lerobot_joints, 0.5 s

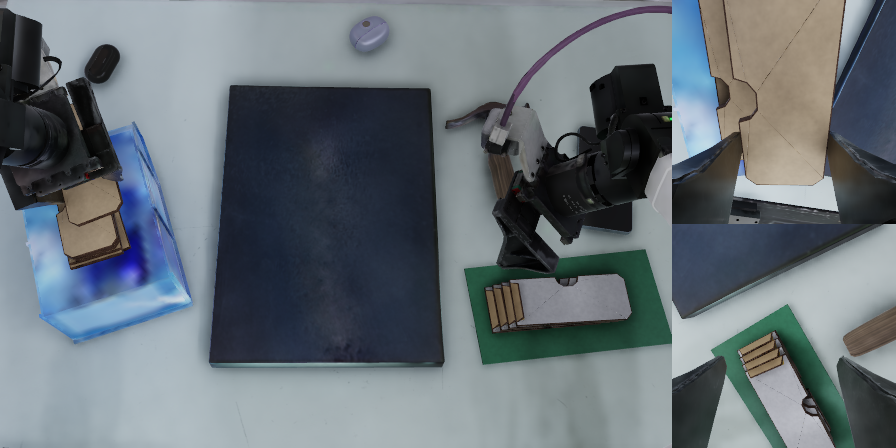R joints 5 96 75 -59 -37 -55, 312 -202 128, 9 61 -79, 90 -40 -20, 83. L joints -3 89 86 -63 -3 -24, 332 285 202, 41 3 -91, 36 -93 13, 62. Camera -4 2 880, 39 1 -92, 2 -100 0
{"right_j1.pos": 4.6, "right_j2.pos": 96.5, "right_j3.pos": 75.0, "right_j4.pos": -58.8, "right_j5.pos": -37.0, "right_j6.pos": -54.7, "right_grip.pos": 98, "left_j1.pos": -2.8, "left_j2.pos": 89.2, "left_j3.pos": 85.7, "left_j4.pos": -63.0, "left_j5.pos": -3.3, "left_j6.pos": -24.3, "left_grip.pos": 72}

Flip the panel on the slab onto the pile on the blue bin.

{"right_j1.pos": 5.3, "right_j2.pos": 90.9, "right_j3.pos": 64.9, "right_j4.pos": -63.2, "right_j5.pos": -23.9, "right_j6.pos": -80.9, "right_grip.pos": 99, "left_j1.pos": -2.7, "left_j2.pos": 89.6, "left_j3.pos": 78.8, "left_j4.pos": -61.5, "left_j5.pos": -8.6, "left_j6.pos": -22.1, "left_grip.pos": 58}
